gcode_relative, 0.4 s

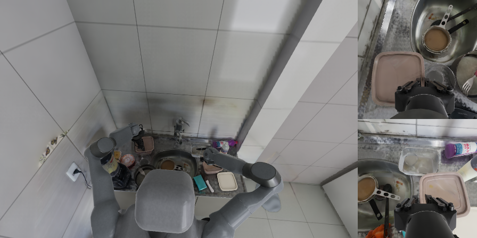R 532 -262 266, 36 2 -93, 9 -100 1, 23. L 604 253 247, 2 -18 -98, -97 -24 2, 10. Camera -97 -69 1400, 69 3 -72, 7 -100 3

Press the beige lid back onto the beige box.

T1 G91 G1 X0.0 Y0.0 Z0.0 A0.0 B0.0 C0.0 S24.4
T2 G91 G1 X3.1 Y7.9 Z-13.8 A-0.8 B0.6 C-0.2 S0.0
